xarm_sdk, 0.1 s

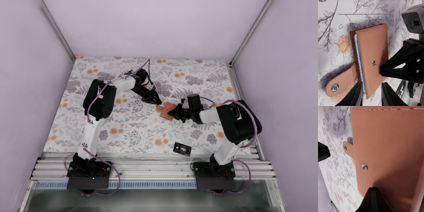R 309 -94 26, 30 73 -62, -25 -56 -79, 0. L 364 -29 52, -25 -78 -57, -32 -49 81, 20. Camera -110 4 850, 49 -4 -87, 0 -100 4
right.set_servo_cartesian([308.5, -93.9, 25.8, -128.2, 0.8, -23.2])
right.set_gripper_position(0)
left.set_servo_cartesian([363.7, -28.6, 52.3, 125.0, -7.3, -23.1])
left.set_gripper_position(186)

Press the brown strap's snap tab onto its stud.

right.set_servo_cartesian([309.4, -95.7, 22.8, -129.0, 0.6, -23.8])
left.set_servo_cartesian([361.7, -28.8, 48.0, 125.3, -6.6, -23.3])
left.set_gripper_position(192)
